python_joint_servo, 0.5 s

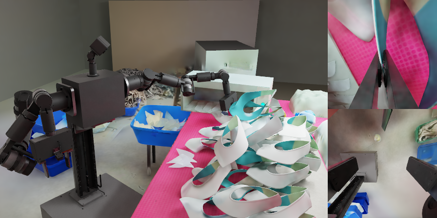R joints 165 -58 55 112 93 -136 -106, 371 -405 180, 3 3 -100, 0 -100 -3, 86. L joints -135 -30 95 -35 140 -82 -137, 440 875 69, 14 18 -97, 2 -98 -18, 2. Torso joints 494. Base. Head 46 46. Camera 1405 -865 827, -64 69 -34, 73 68 0
right.servo_j([2.877, -1.015, 0.962, 1.949, 1.621, -2.370, -1.848])
right.gripper.move(0.086)
left.servo_j([-2.361, -0.522, 1.650, -0.611, 2.448, -1.437, -2.384])
left.gripper.move(0.002)
torso.move(0.494)
base.move(0.000, 0.000, 0.000)
head.move(0.798, 0.797)

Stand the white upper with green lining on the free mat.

left.servo_j([-2.218, -0.385, 1.525, -0.831, 2.357, -1.620, -2.416])
left.gripper.move(0.000)
head.move(0.796, 0.797)
